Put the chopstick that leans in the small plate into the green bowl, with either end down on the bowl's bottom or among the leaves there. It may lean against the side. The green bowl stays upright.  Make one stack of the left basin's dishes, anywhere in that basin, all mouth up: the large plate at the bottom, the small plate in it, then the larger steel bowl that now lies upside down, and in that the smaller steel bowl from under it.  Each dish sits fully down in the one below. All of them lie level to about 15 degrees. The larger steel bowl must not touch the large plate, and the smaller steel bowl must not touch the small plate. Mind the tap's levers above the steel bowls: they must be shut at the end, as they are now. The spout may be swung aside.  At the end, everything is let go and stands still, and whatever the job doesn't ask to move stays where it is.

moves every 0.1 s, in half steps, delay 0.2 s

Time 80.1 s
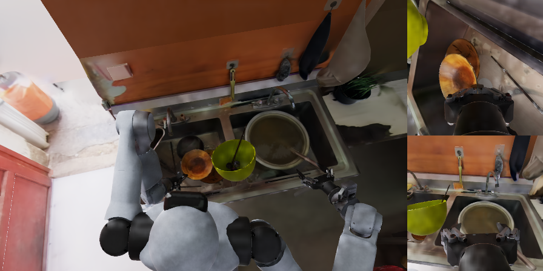C566 R607751327474557578594498534090e596721186 L477820334544579543446562442003e440683340

hold
hold
hold
hold
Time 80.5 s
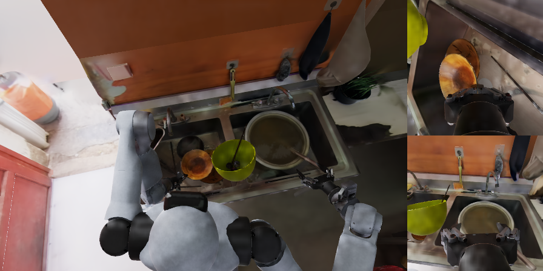C566 R607751327474557578594498534090e596721186 L477820334544579543447562442003e440683340

L511504503
L521508505
L531508506e463514502
L531508506e446516502
L530508509
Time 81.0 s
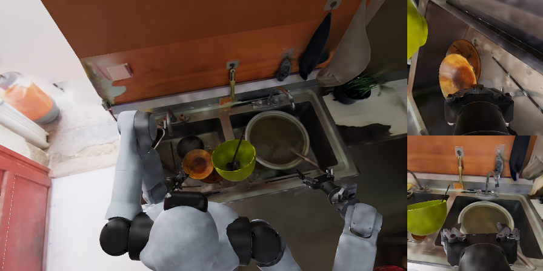C566 R607751327474557578594498534090e596721186 L481822334544579543445561443003e439684340

L531508506498500496498
L531508506e473516501
L529508507e466518501
L524512507
